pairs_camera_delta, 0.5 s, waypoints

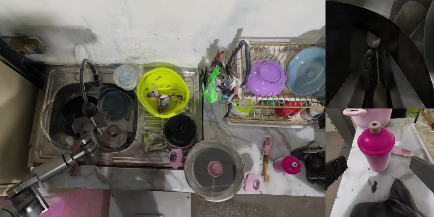R 607 233 1071, -81 13 58, 6 -95 29, 96. L -352 21 1359, -7 -36 93, 97 -23 -2, 13. Camera 1362, 0 -26 -96

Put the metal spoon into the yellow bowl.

R: position x=+0 y=+0 z=+0 rotation rx=-0.1 ry=+0.1 rz=+0.0 | L: position x=+0 y=+2 z=+12 rotation rx=-0.5 ry=+0.9 rz=-0.3 grip=-5
